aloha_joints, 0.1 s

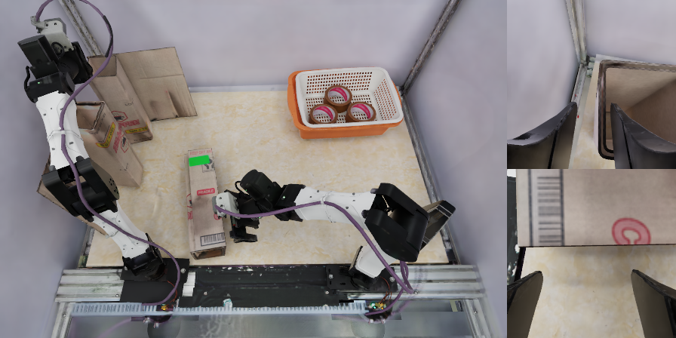R joints 63 90 52 -8 -28 -29, 119 72 90, -16 76 -62, 98 22 2, 86. L joints 28 105 114 -31 14 4, 491 519 341, 90 20 -38, 22 -97 2, 32. Camera -176 -26 961, 49 5 -87, 5 -100 -3
[0.481, 1.825, 1.981, -0.542, 0.243, 0.075, 0.37, 1.099, 1.568, 0.904, -0.136, -0.494, -0.510, 1.00]

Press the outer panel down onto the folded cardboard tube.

[0.463, 1.861, 1.979, -0.473, 0.241, 0.079, 0.36, 1.397, 1.410, 0.864, -0.355, -0.106, -0.255, 1.00]
